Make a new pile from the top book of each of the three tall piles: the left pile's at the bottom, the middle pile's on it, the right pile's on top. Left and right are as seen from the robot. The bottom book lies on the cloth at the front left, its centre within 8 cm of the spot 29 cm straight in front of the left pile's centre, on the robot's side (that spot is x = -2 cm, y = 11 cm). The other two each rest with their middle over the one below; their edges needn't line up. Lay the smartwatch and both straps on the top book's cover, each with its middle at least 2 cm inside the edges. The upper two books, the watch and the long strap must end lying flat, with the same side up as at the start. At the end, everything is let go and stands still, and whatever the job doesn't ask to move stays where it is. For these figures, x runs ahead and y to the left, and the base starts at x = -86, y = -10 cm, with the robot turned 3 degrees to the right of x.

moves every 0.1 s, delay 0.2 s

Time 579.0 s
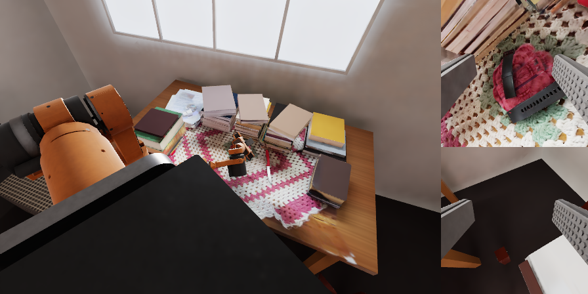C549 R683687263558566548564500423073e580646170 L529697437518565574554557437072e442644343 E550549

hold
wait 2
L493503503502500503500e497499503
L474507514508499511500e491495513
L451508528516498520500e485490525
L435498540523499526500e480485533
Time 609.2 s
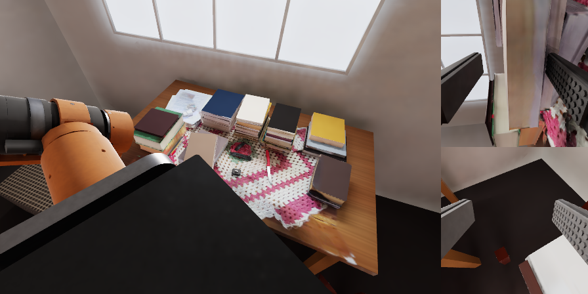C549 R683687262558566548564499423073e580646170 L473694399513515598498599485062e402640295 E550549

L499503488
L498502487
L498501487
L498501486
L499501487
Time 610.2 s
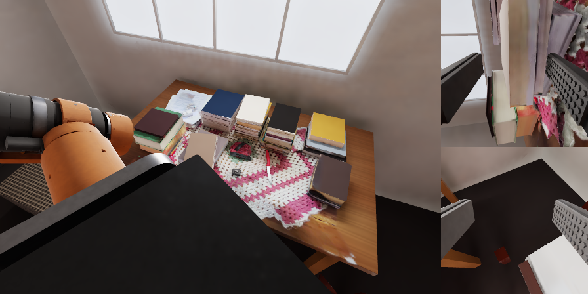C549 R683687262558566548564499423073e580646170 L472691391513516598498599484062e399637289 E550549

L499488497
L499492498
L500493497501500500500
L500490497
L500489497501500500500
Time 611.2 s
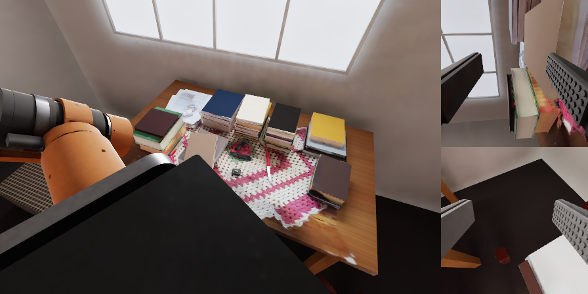C549 R683687262558566548564499423073e580646170 L471677388513510599499600490062e396635286 E550549

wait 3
L499499503500499499500e503502501
L497495513500493497500e512507503
L494492523499487494500e525514506
L492491529497482490500e536518508
L492494530494478487500e546521510
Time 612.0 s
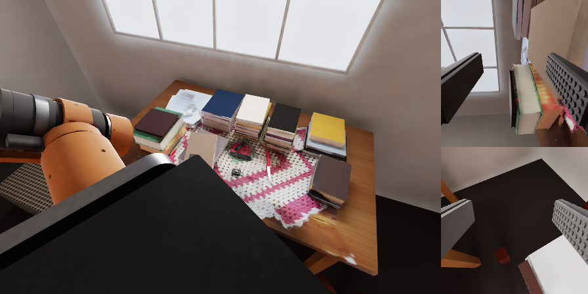C549 R683687262558566548564499423073e580646170 L470675393503510599504599490062e402637286 E550549

L497498526491476485500e555521513
L504504519487477483500e561519515
L515510511484480481500e564514517
L529513503481483481500e566510518
L541513497480487481500e566505519
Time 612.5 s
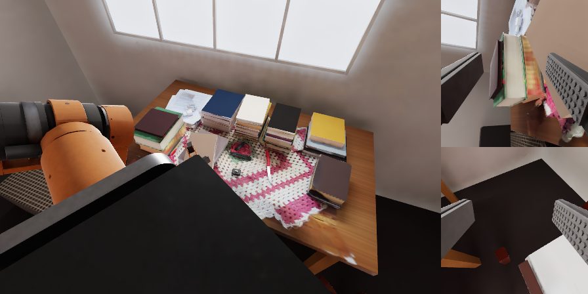C549 R683687262558566548564499423073e580646170 L469675405468535588538590478062e429646292 E550549

L550510492481492481500e560500517
L555505488482496482500e553496515
L551501487484499485500e544494512
L541498490489501489500e533494509
L526497494494501493500e519496505
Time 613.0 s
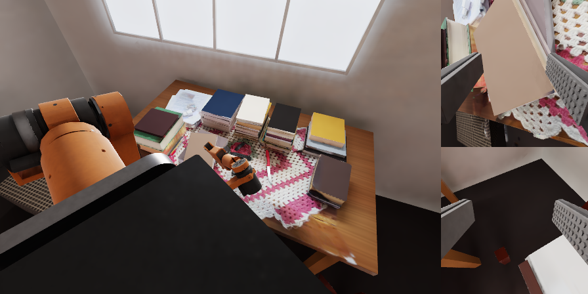C549 R683687262558566548564499423073e580646170 L494680400474572564566562457062e457647300 E550549

L510499498498500497500e507498502
hold
hold
hold
hold
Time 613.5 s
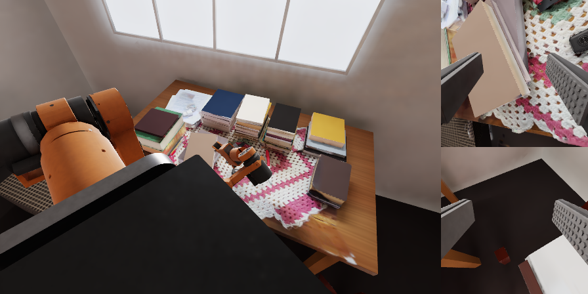C549 R683687262558566548564499423073e580646170 L500679398479577561569555454062e466645303 E550549

L501504502498499500500e503499503
L502514507495496498500e510498511
L505526512491492494500e517496519
L509536513486488490500e523492526
L514539510483485487500e528489530
L521537504481483485500e530486530
L528532498481483483500e529484529
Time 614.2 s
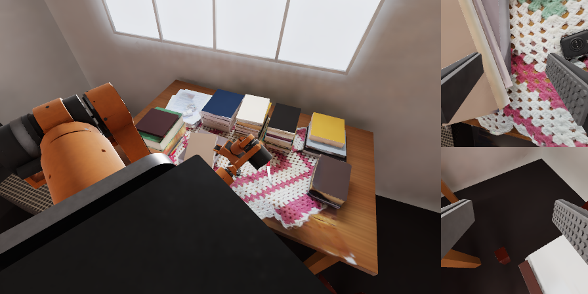C549 R683687262558566548564500423073e580646170 L503695402481590538584535458062e474642311 E550549

L532524494482484483500e525484524
L530515492485487486500e520486519
L522506495492493491500e512491511
L509501499497498496500e504497503
hold
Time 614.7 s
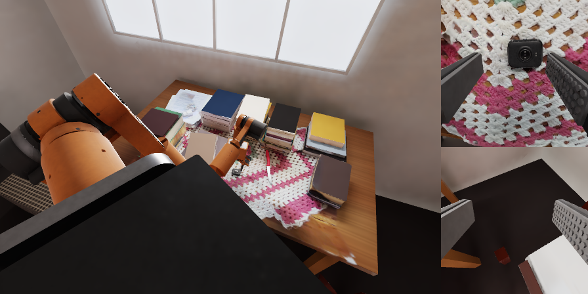C549 R683687262558566548564500423073e580646170 L517707399500600508597502476062e486636323 E550549

hold
hold
hold
L501509500500498500500e499501499
L503526499500496500500e497502498
L503528498500496500500e497502498
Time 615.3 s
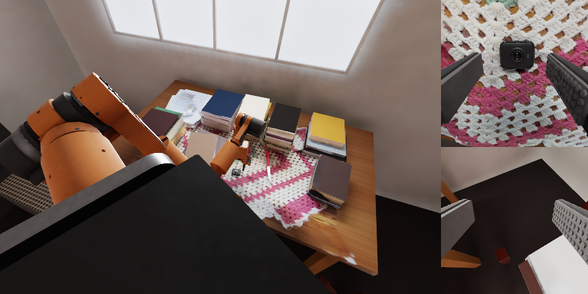C549 R683687262558566548564500423073e580646170 L518708399501600507597501478062e486635323 E550549

L500513499e498501498
L500502500
hold
hold
hold
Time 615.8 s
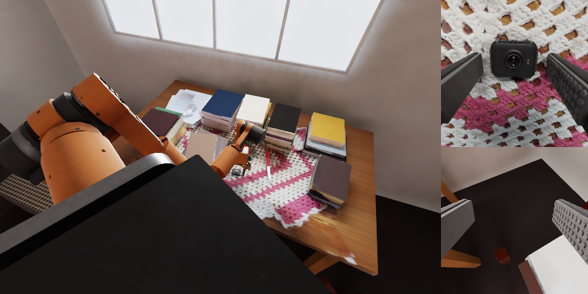C549 R683687262558566548564500423073e580646170 L518716398500600507598501481062e486636323 E550549

L500500500500500500460
L500500500500500500460
L500500500500500500460
L500501500500500500460
L500501500500500500460
L500500500500500500460
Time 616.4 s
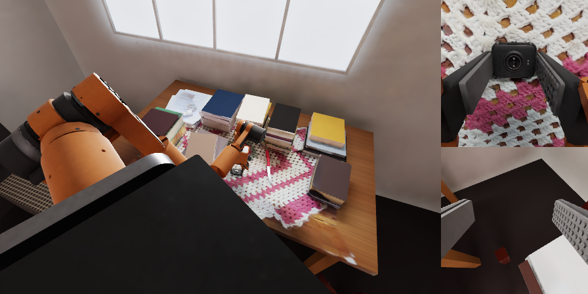C549 R683687262558566548564500423073e580646170 L519715399501600507598501481043e486636323 E550549

L500494500
L500488500
L500486500
L500488500e488506507
L498489500500502500490e482509510
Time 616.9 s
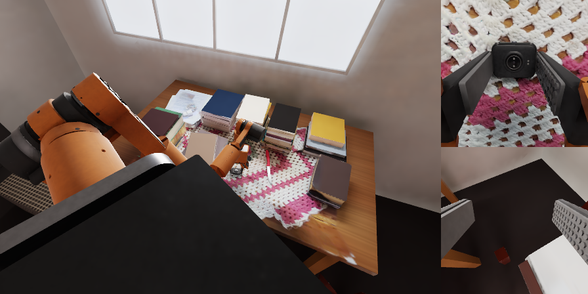C549 R683687262558566548564500423073e580646170 L518712399501600507598501482043e485636324 E550549

L494489501500504500490
L494488501500505500490
L494487501500505500490
L494487500500504500490e484506510
L495487500500504500490e481507512
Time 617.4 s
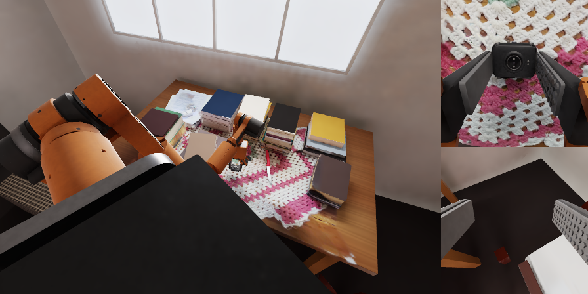C549 R683687262558566548564500423073e580646170 L516705399501600507597500475043e480638327 E550549

L493489501500505500490
L494488501500505500490
L496492500
L497492500501503500490e489503508
L495489501500504500490e487503510
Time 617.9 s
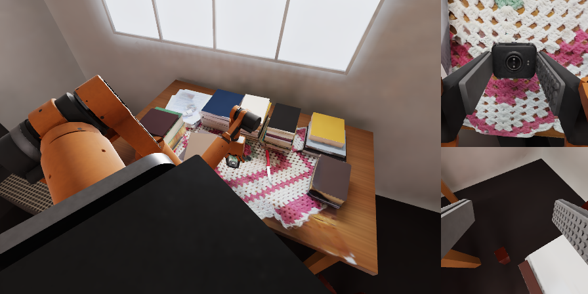C549 R683687262558566548564500423073e580646170 L513699399502600507595500468043e475640331 E550549

L493488501500504500490
L495487501500505500490
L495488500500505500490
L494487501500504500490
L494487501500504500490e492500510
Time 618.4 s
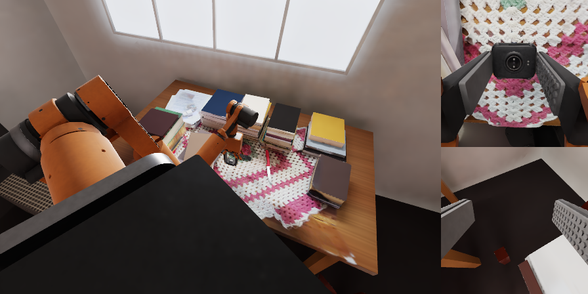C549 R683687262558566548564500423073e580646170 L511693400502600507592500460043e471640334 E550549

L495487501500505500490e491500509
L496493501500503500490
L497493500500503500490
L495488500500504500490
L494487501500504500490
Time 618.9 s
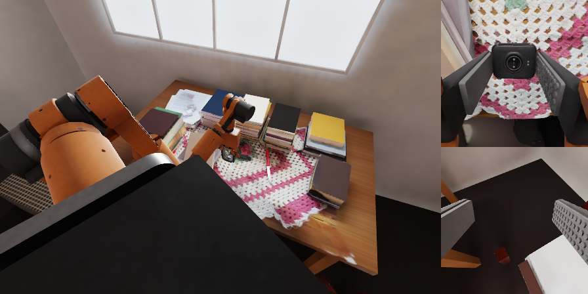C549 R683687262558566548564500423073e580646170 L508688400503600506589500454043e469640337 E550549

L495488501500505500490
L495487501501505500490
L494487501501504500490
L494488500500504500490
L495487500500505500490
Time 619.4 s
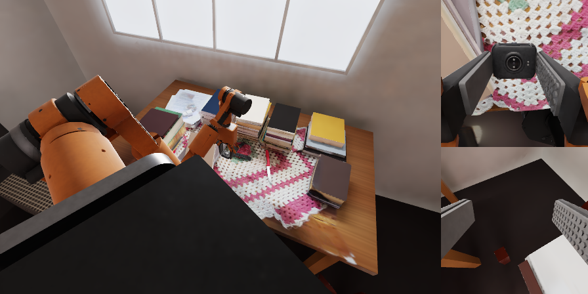C549 R683687262558566548564500423073e580646170 L505681400503600507584501446043e468639340 E550549

L497492501500503500490
L499498501
Le505499497
Le505499497
hold
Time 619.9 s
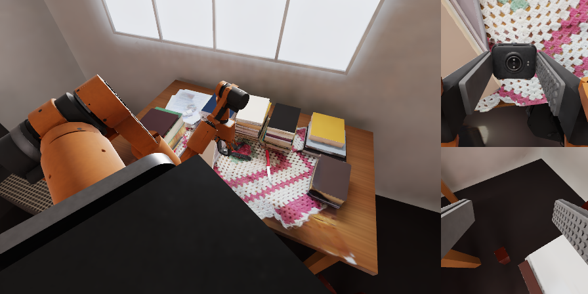C549 R683687262558566548564500423073e580646170 L503677401504600507582501443043e467639342 E550549

hold
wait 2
L482512501499502500490e485505497
L441534504499506500490e447515490
L411542505500509500490e420517484
L424529504501507501490e434510486
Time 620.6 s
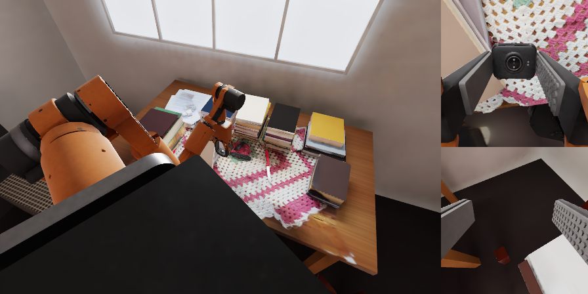C549 R683687262558566547564499423073e580646170 L493684401505600505579499438043e461641340 E550549

L465511502e472503494
L493502500
hold
hold
hold
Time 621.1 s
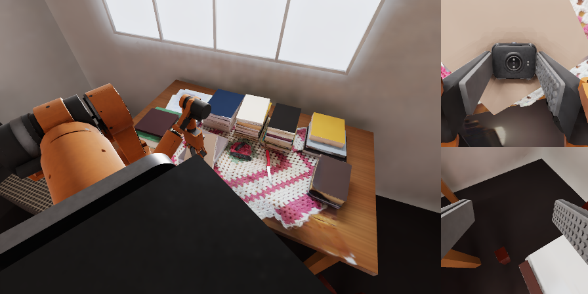C549 R683687262558566548564499423073e580646170 L473692403504600506575501434043e441644337 E550549

L501500500500500500514
L501500500500500500513
L500500500500500500512
L500500500500500500506
hold
hold
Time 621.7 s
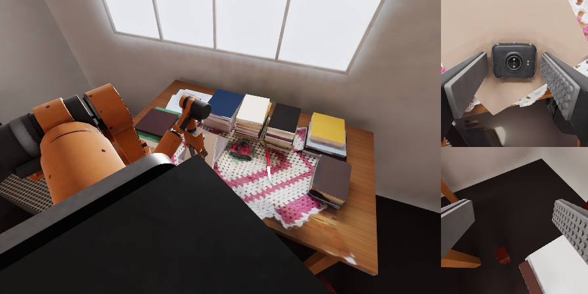C549 R683687262558566548564499423073e580646170 L473692402504600506575501434053e442644337 E550549

hold
L500494500
L501488500
L501486501
L500486501
L500486500
L501492500e511499501
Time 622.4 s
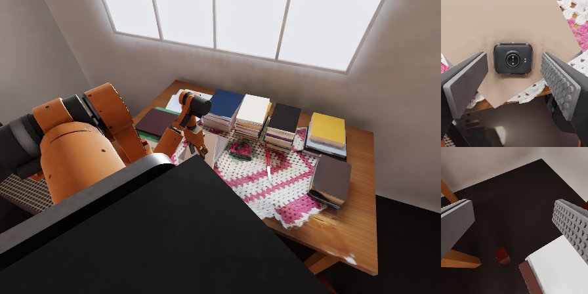C549 R683687262558566548564499423073e580646170 L473686403504600506575501434054e443644339 E550549

L501498500e509500499
hold
hold
hold
L505500503500502500500e501499503
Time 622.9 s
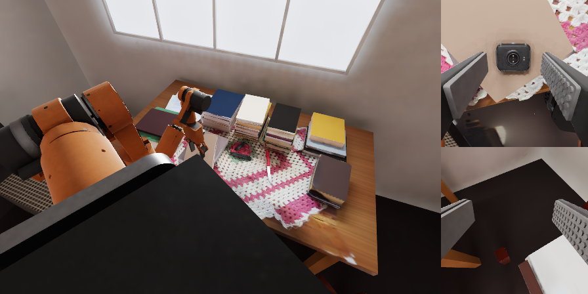C549 R683687262558566548564499423073e580646170 L474684403504600506575501434054e446643341 E550549

L518502510501508500500e502497510
L536503518503515499500e503494517
L550504522504522499500e505491524
L560506523505527500500e507488530
L564508521506529501500e508485534
L563511517506530503500e508482536
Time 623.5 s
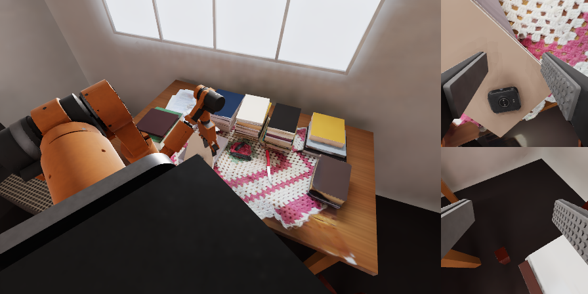C549 R683687262558566548564499423073e580646170 L495686411507599510550505413054e448639350 E550549

L558515513505531505500e509479538
L548518511505530505500e508477536
L536521510505527506500e506477532
L524523510505523507500e507478529
L514522510505520507500e506480525
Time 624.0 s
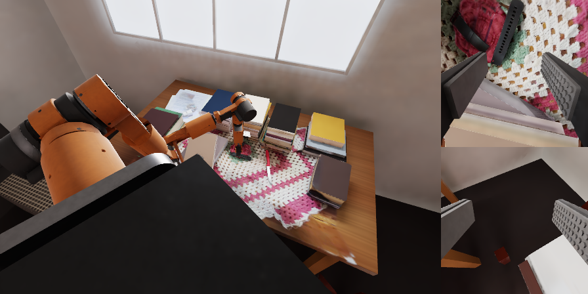C549 R683687262558566548564500423073e580646170 L523696418506599516493516401054e452629368 E550549

L505518510504516507500e504483520
L500514510503511505500e504486514
L500508507501506503500e502492508
L499502502e502497503
L501499500
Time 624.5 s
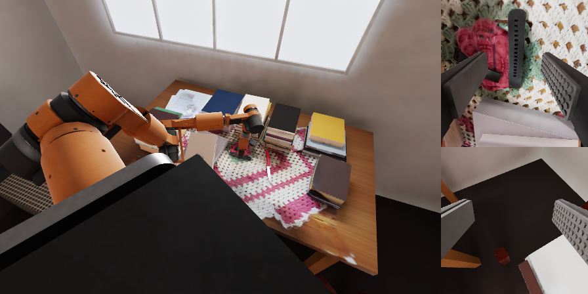C549 R683687262558566548564500423073e580646170 L527705422500598521466520408054e454621377 E550549

hold
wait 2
L499510501e499503497
L496529502e500507493
L496531500e500507493
L498515499e499503497
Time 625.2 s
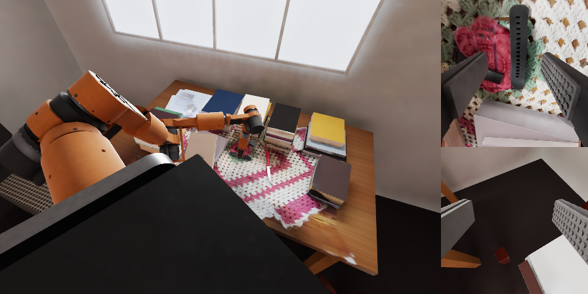C549 R683687262558566548564500423073e580646170 L526710423500598521466520408054e455621377 E550549

L500502500
hold
hold
hold
L500500500500501500460
L500500500500501500460
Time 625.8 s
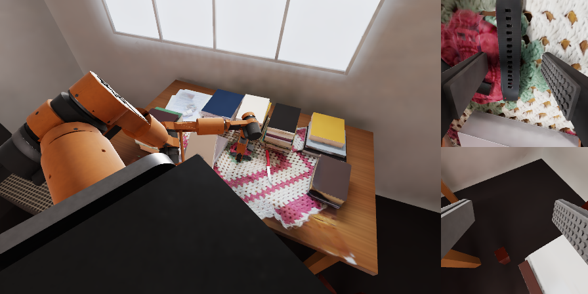C549 R683687262558566548564500423073e580646170 L525714423500598521466519408054e455622376 E550549

L500500500500500500460
L500501499500500500476
L499502498500500500481
L500501499500500500481
L500501499500500500481
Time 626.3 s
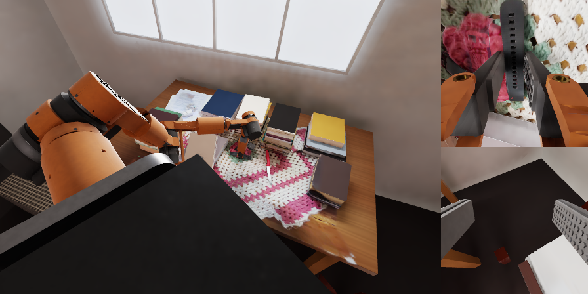C549 R683687262558566548564500423073e580646170 L526713424501597522466521409020e455622376 E550549

L499495499
L499489499
L500486500
L500487501
L500494501
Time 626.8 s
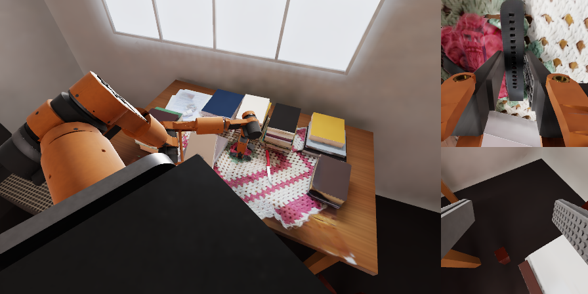C549 R683687262558566548564500423073e580646170 L526710423500598521465520408019e454622376 E550549

hold
hold
hold
L497493505e494496505
L487476514500501497490e476485517
L475457520500503495490e456472528
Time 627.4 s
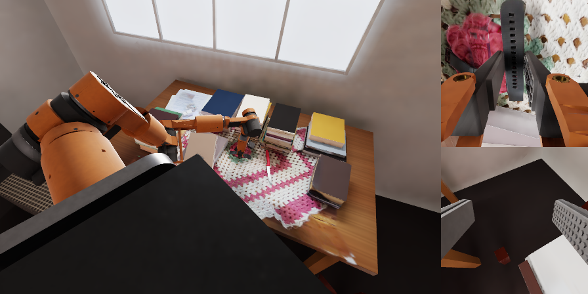C549 R683687262558566548564500423073e580646170 L525708423501598521465520408019e449618380 E550549

L466445518500505496490e445461532
L464443509500506497490e446454529
L468451501500507499490e454457522
L477469498500505500490e471470513
L490489499e488488504
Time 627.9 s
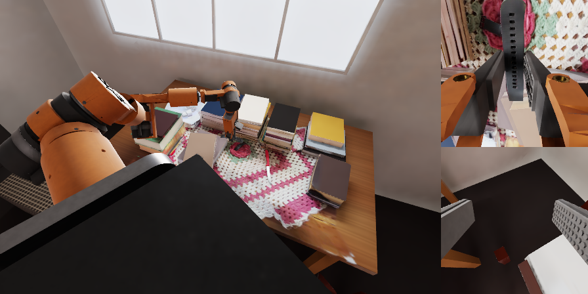C549 R683687262558566548564500423073e580646170 L510681430510597520459523412019e431604392 E550549

L498498500
hold
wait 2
L491505501500502500490e491497500
L469515501502508501490e469487499
L445522498503515503490e449471498
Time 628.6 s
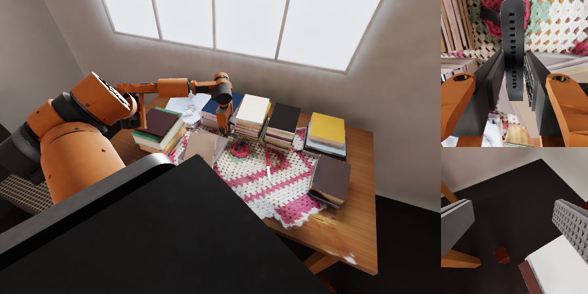C549 R683687262558566548564500423073e580646170 L507679429511597520456522413019e420595394 E550549

L434523491502520505490e444456499
L438518482501522505490e454448500
L452512477500521504490e470450502
L471507482499514503490e487467502
L488503493499505502490e497488501
